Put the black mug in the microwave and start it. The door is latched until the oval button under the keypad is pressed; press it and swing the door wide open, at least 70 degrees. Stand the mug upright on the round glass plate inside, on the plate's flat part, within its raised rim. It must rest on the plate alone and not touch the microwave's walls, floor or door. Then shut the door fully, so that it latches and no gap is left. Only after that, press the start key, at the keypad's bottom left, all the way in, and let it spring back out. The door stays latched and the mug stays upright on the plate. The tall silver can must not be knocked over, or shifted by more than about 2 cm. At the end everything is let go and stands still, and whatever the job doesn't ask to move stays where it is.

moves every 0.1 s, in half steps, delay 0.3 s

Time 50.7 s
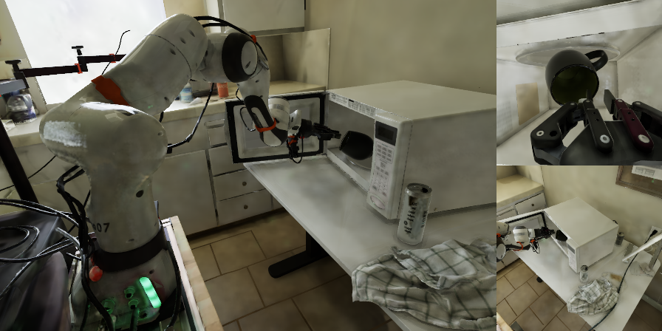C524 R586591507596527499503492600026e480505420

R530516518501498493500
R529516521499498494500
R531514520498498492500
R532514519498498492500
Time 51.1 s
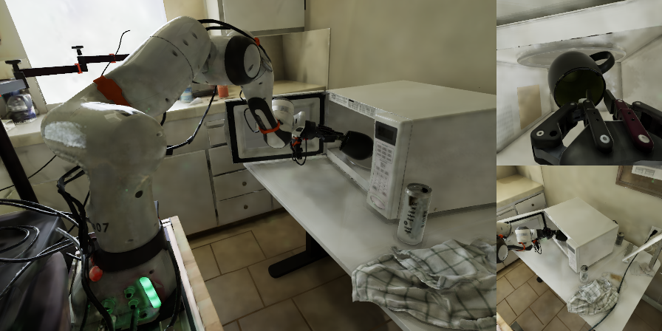C524 R589593505596528498505491599026e482507419

R531514518498498492500
R526512516497496495500
R523512515497496495500
R520510512497496495500
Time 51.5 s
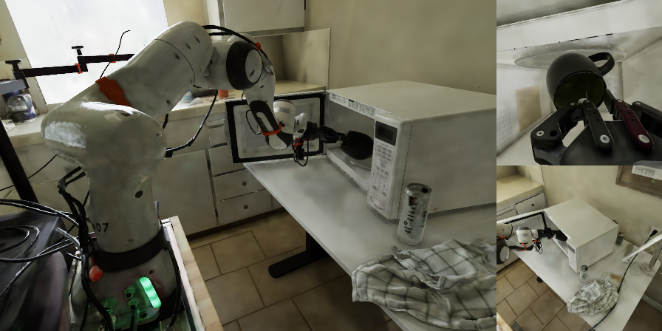C524 R591594505596527498505490599026e482509420

R518508513497496495500
R516508514497496495500
R514508515496496493500
R514504515497498495500
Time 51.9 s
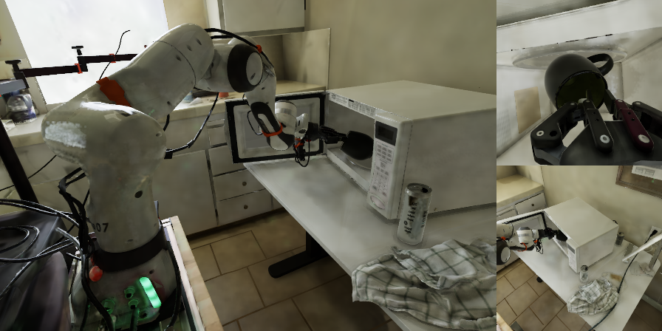C524 R592594505596527498505490599026e483511420

R512498514499498494500
R507492514
R503490510
R499490507
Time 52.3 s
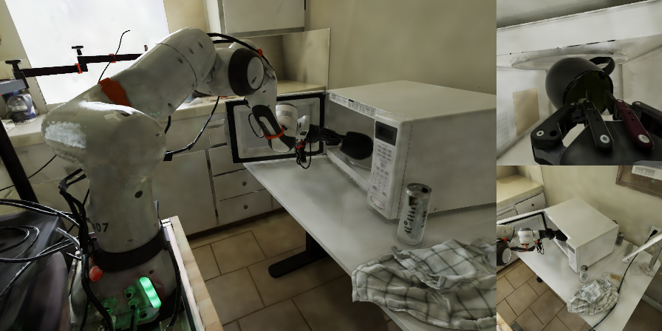C524 R594596506597526498504491600026e483513420

R496492502
R497494499
R498498496
R497500495
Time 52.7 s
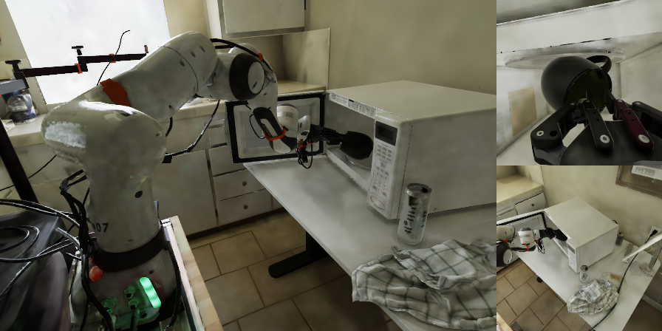C524 R595596507597524499503491600026e483516420

R499500494
R497500495
R497500495
R497500495
R497500495
R497500495
R497500495
R497498495
R498498496
R498496496
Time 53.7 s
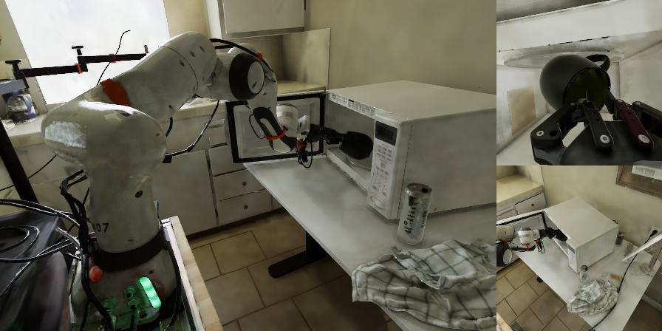C524 R594595508597524499503491600026e483516420

R498496496
R499496498
R499496498
hold
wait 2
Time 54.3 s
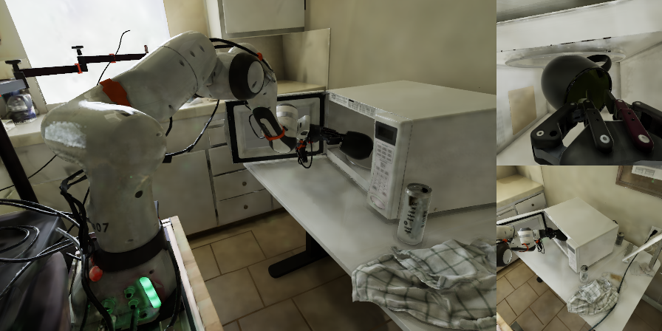C524 R594595507597524499503491600026e483515420

hold
hold
hold
R482496500
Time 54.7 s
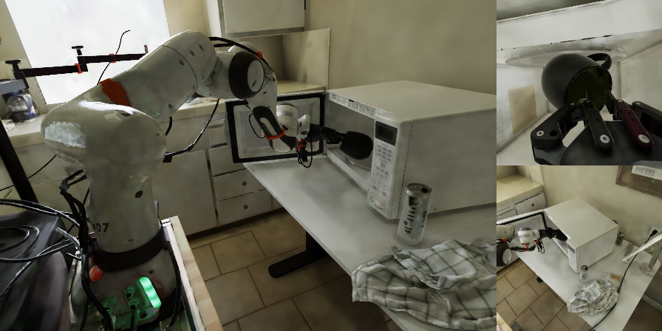C524 R594595507597524499503491600026e483515420

R463492499
R445486499
R436482499
R440480497487494497500
R445480494478490496500
R461482493466486491500
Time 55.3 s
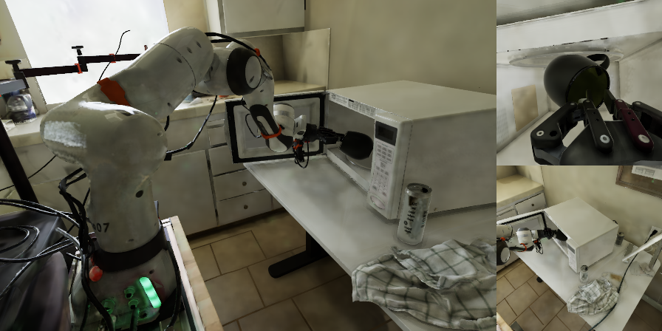C524 R590594507597524499503491600026e481512421

R474482493457482486500
R484484495452480484500
R487484497450478485500
R489484501449478484500
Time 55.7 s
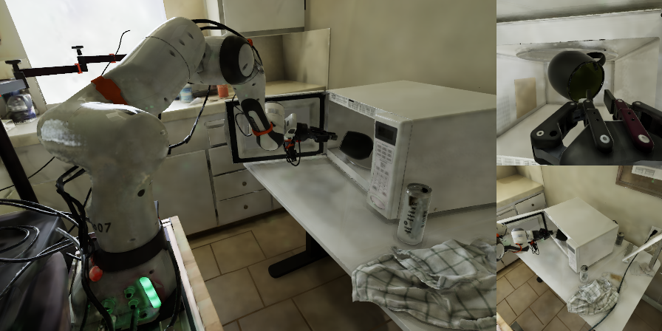C524 R582592508598521501499500600026e477506422

R488482504449476484500
R491482505449476484500
R492482506447478484500
R495484507447478484500
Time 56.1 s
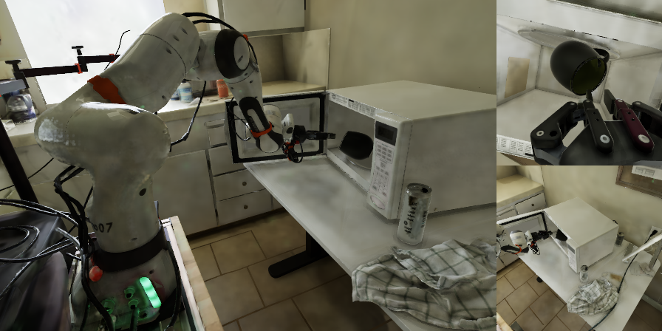C524 R580591507599515506491523597026e475503422

R497486511447476484500
R501488511447476484500
R504490512448476486500
R507492514449476488500
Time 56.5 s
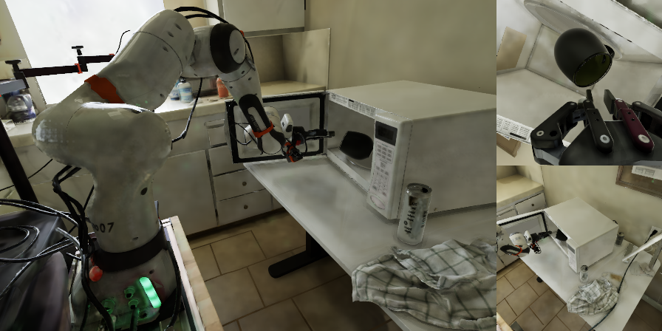C524 R579590506599509512485543589026e473501422

R509494518447476489500
R512496519447476489500
R512496519447474489500
R512496519446474487500
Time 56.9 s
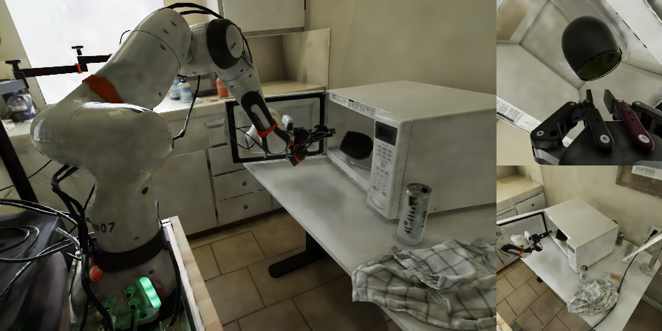C524 R579588506598504520482564574026e472500422

R512496519446476487500
R510496520446476487500
R508498520446476487500
R508498520446476487500
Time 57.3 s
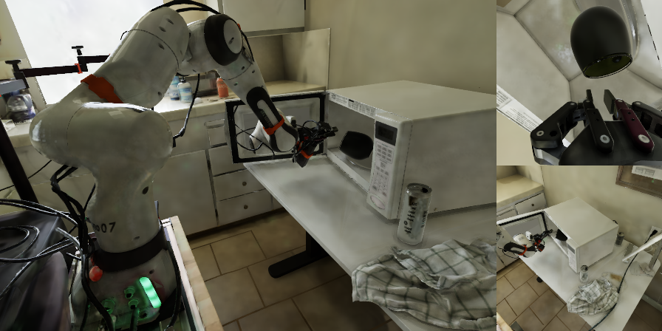C524 R582587506595503530481583552026e472498422

R508498520446476487500
R508496520446476487500
R508496520446476487500
R505496518460482491500
